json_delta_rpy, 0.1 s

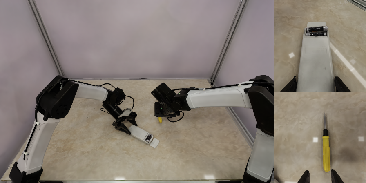R 338 -111 79, 56 13 -82, 4 -99 -12, 30. L 278 39 22, -44 -68 -59, -84 54 -1, 53. Camera -166 7 644, 77 0 -64, 0 -100 -1

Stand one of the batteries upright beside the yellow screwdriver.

{"right": {"position": {"x": -7.5, "y": 2.3, "z": 2.8}, "rotation": {"roll": 0.5, "pitch": 3.6, "yaw": -1.2}, "grip": 0.35}, "left": {"grip": 0.13}}
